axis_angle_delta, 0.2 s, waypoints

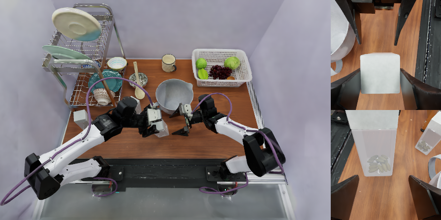R 210 -38 145, -13 97 -22, 98 15 10, 83. L 179 40 211, 21 -84 -51, -98 -18 -10, 57. Camera -160 5 965, 48 -1 -88, 0 -100 1

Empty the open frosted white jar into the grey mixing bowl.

right position: -0.9 -0.2 -0.8; rotation: 0.73 0.11 0.67 3.6; gripper: 8.4
left position: 0.0 0.0 0.0; rotation: -0.48 -0.06 0.88 0.1; gripper: 1.6
